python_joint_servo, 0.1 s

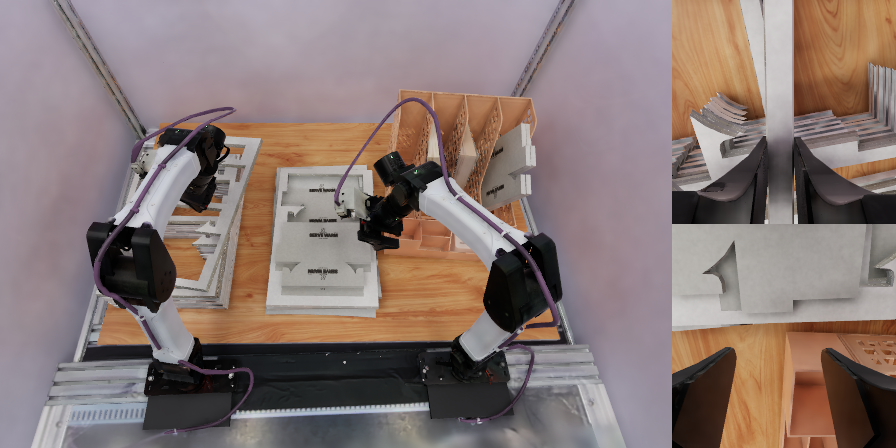R joints 28 94 78 -58 -23 -57, 282 -117 136, 4 45 -89, 100 -5 2, 62. L joints -10 105 96 -76 -32 -86, 362 302 160, 15 51 -85, 97 -22 3, 13. Camera -139 5 936, 49 -3 -87, -4 -100 2
right.servo_j([0.484, 1.645, 1.366, -1.013, -0.397, -0.986])
right.gripper.move(0.062)
left.servo_j([-0.174, 1.835, 1.675, -1.324, -0.556, -1.503])
left.gripper.move(0.013)

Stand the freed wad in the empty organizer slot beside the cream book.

right.servo_j([0.491, 1.650, 1.305, -0.960, -0.454, -0.991])
right.gripper.move(0.063)
left.servo_j([-0.157, 1.863, 1.698, -1.384, -0.694, -1.538])
left.gripper.move(0.000)
